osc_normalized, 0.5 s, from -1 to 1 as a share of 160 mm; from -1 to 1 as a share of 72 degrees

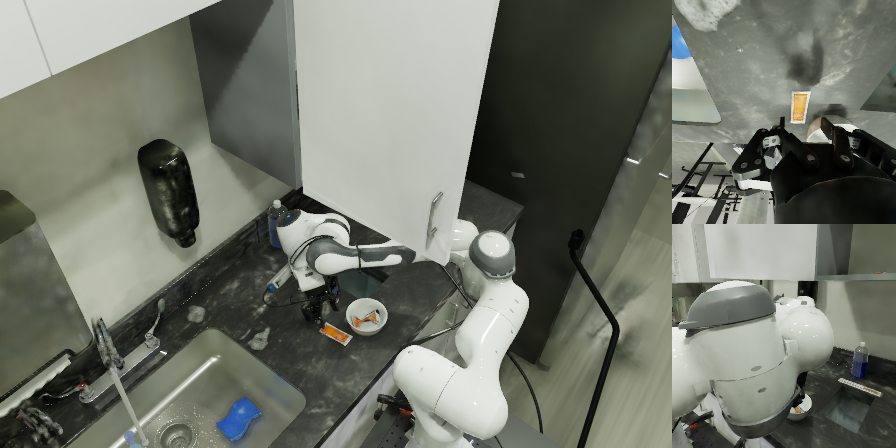R 415 -150 68, -34 0 -94, 0 -100 0, 66. Camera -178 678 1419, 41 -59 -70, -82 -57 0

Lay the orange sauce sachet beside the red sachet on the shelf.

[0.000, -0.002, -0.001, -0.001, -0.002, -0.001, -0.50]
